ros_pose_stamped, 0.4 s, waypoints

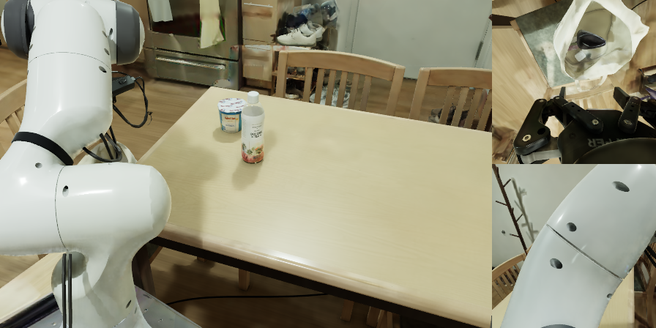R 480 609 55, 1 21 -98, -100 6 0, 87. Camera -225 -425 732, 67 45 -58, 56 -83 0
pose: {position: {x: 0.4797, y: 0.6093, z: 0.0548}, orientation: {x: -0.681, y: 0.725, z: 0.070, w: 0.076}}
gripper: {position: 0.0873}

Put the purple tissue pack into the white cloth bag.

pose: {position: {x: 0.4796, y: 0.6087, z: 0.0581}, orientation: {x: -0.681, y: 0.725, z: 0.072, w: 0.077}}
gripper: {position: 0.0876}
